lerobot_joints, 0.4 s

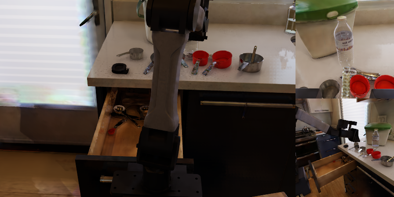R joints -13 106 70 18 -11 -1, 535 -96 145, 95 -4 -31, -5 -100 -4, 17. Camera -543 -15 553, 85 5 -52, 6 -100 0
{"j1.pos": -13.4, "j2.pos": 106.4, "j3.pos": 70.1, "j4.pos": 17.9, "j5.pos": -10.6, "j6.pos": -1.0, "grip.pos": 22}

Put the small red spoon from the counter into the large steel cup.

{"j1.pos": -20.0, "j2.pos": 112.5, "j3.pos": 84.1, "j4.pos": 3.4, "j5.pos": -10.9, "j6.pos": -3.1, "grip.pos": 16}
